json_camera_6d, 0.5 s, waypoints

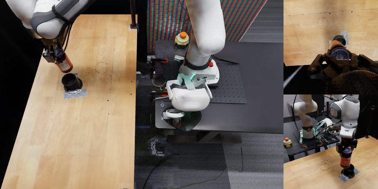R -399 -182 879, 2 45 89, -8 89 -44, 71. Camera 904, -1 -45 -89
{"arm": {"position": [-0.399, -0.182, 0.879], "rotation": [0.997, 0.064, -0.054, -0.081, 0.892, -0.445], "gripper": 0.071}}

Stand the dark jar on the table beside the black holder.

{"arm": {"position": [-0.387, -0.246, 0.912], "rotation": [0.998, 0.060, -0.036, -0.070, 0.890, -0.450], "gripper": 0.030}}
